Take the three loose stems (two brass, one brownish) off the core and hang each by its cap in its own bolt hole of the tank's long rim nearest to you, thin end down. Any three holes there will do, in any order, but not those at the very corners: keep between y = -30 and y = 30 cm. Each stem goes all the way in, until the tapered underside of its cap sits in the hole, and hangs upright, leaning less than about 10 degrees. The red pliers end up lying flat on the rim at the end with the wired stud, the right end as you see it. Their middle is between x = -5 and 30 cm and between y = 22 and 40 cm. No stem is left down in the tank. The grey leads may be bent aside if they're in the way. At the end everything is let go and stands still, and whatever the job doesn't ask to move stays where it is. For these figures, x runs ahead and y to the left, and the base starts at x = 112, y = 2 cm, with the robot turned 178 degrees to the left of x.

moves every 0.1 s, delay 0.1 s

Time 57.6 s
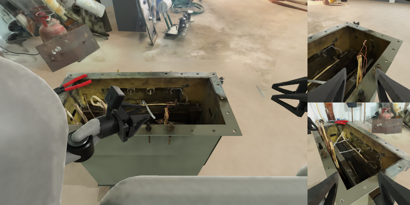C546 R586575332415519550551502586055e604589223 L495590326581518556557500418040e413524254

R490513529498502495492 L481476505
R489513531498502495500 L478475506
R491512531498502495500 L474477506501501500500
R491513532498503494500 L470483505
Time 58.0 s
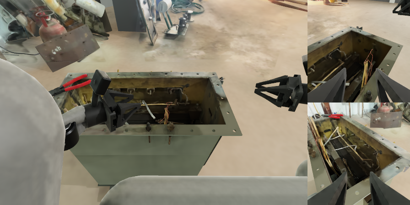C546 R581581343417525550552502585031e609586231 L487579327581519555556499417040e414515245

R491512532498503494500 L465486506501501500500
R495506521499501496500 L476490504
R496506522499501496500 L477491502501501500500
R493511529499502495500 L472491500501504499500
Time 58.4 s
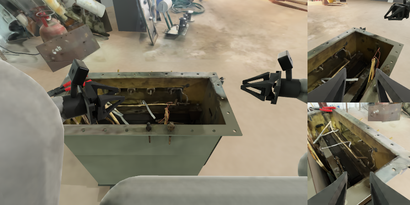C546 R577586354420532551555503584031e614581239 L477575329583519553554499416040e416511240

R491514532498503494500 L463491503502503500500
R497504522500502496500 L476495502
R494503521500501495500 L482495500501502499500
R489510526498501493500 L479494499501503499500
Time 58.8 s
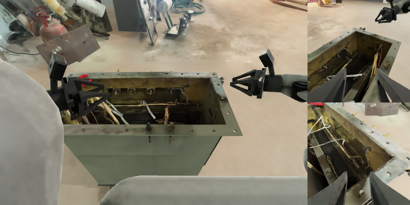C546 R573592364423537552557502582031e616576249 L467572329585518549550501413040e416510239

R487510525497501493500 L475496501501502500500
R485504522497500491500 L486499499
R477506518495499488500 L496500499
R482503511496499492500
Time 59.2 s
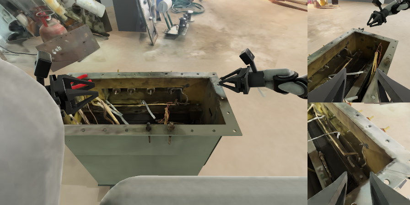C546 R566598372428550548556501583031e616571259 L461571330587517547547501412040e416509238

R482498507497498491500
R476505503494497487500
R476503501495496491500
R477498504496496491500
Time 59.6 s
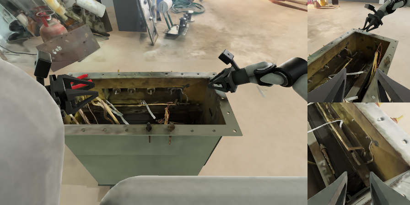C546 R558602373434563541553501584031e614568268 L461571330587517547547501412040e416509238

R472503503494496487500
R473502501495496491500
R475499502496495491500
R475505501494495486500
